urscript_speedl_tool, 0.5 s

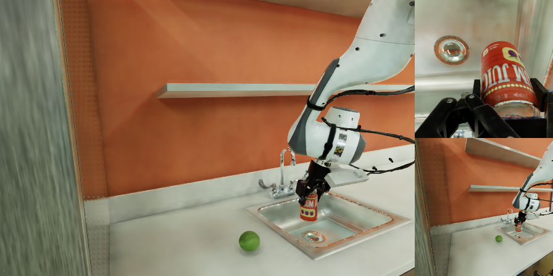R 343 343 762, -13 94 33, -94 0 -35, 57. Camera 434, -1 14 99, 100 4 0

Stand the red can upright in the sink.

speedl(in_tool([0.066, -0.016, 0.151, -0.01, 0.00, 0.00]), a=5)
rq_move(203)
